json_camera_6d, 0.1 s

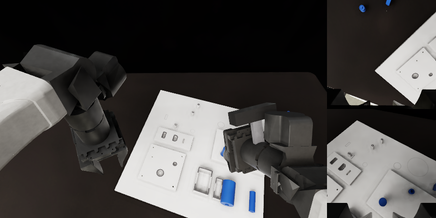R 183 123 512, -19 -11 97, 96 -23 16, 36. L -115 127 423, -2 56 83, 91 -34 25, 40. Camera 559, -1 -59 -80
{"right": {"position": [0.183, 0.123, 0.512], "rotation": [-0.204, -0.967, -0.152, 0.960, -0.229, 0.163], "gripper": 0.036}, "left": {"position": [-0.115, 0.127, 0.423], "rotation": [-0.422, -0.757, 0.500, 0.907, -0.338, 0.253], "gripper": 0.040}}

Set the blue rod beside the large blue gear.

{"right": {"position": [0.180, 0.115, 0.529], "rotation": [-0.196, -0.969, -0.153, 0.963, -0.220, 0.156], "gripper": 0.036}, "left": {"position": [-0.115, 0.127, 0.423], "rotation": [-0.422, -0.757, 0.500, 0.907, -0.338, 0.253], "gripper": 0.040}}
